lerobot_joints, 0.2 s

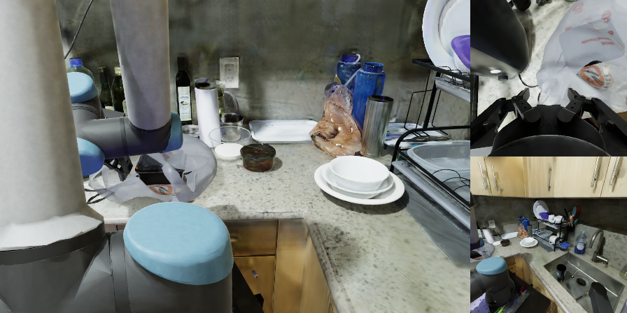R joints -81 -69 133 -181 -93 27, 499 204 75, 46 2 -89, -28 -94 -17, 85. Camera -326 -21 511, 89 -11 -44, -13 -99 0
{"j1.pos": -80.9, "j2.pos": -69.3, "j3.pos": 133.0, "j4.pos": -181.0, "j5.pos": -92.7, "j6.pos": 27.4, "grip.pos": 100}

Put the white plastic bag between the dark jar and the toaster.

{"j1.pos": -80.8, "j2.pos": -71.5, "j3.pos": 133.6, "j4.pos": -179.3, "j5.pos": -92.8, "j6.pos": 27.4, "grip.pos": 100}
